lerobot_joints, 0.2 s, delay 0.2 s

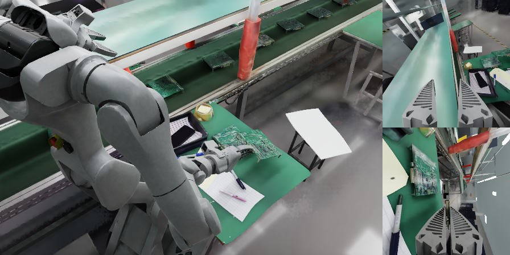R joints -99 -42 -42 -108 -26 -55 -27, 485 -320 121, 89 -27 -37, 33 -19 93, 10. L joints 161 66 -92 -168 -124 52 56, 358 260 471, 76 -1 -65, -30 -89 -34, 76. Camera -266 -536 1046, 57 38 -73, 56 -83 0
{"right_j1.pos": -99.0, "right_j2.pos": -41.6, "right_j3.pos": -42.2, "right_j4.pos": -107.6, "right_j5.pos": -25.6, "right_j6.pos": -54.6, "right_j7.pos": -27.4, "right_grip.pos": 8, "left_j1.pos": 160.7, "left_j2.pos": 66.5, "left_j3.pos": -92.2, "left_j4.pos": -167.7, "left_j5.pos": -123.8, "left_j6.pos": 52.4, "left_j7.pos": 55.8, "left_grip.pos": 64}

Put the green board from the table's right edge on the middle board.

{"right_j1.pos": -98.1, "right_j2.pos": -41.1, "right_j3.pos": -43.0, "right_j4.pos": -107.3, "right_j5.pos": -25.9, "right_j6.pos": -54.8, "right_j7.pos": -27.9, "right_grip.pos": 0, "left_j1.pos": 160.7, "left_j2.pos": 66.5, "left_j3.pos": -92.2, "left_j4.pos": -167.7, "left_j5.pos": -123.8, "left_j6.pos": 52.4, "left_j7.pos": 55.8, "left_grip.pos": 65}
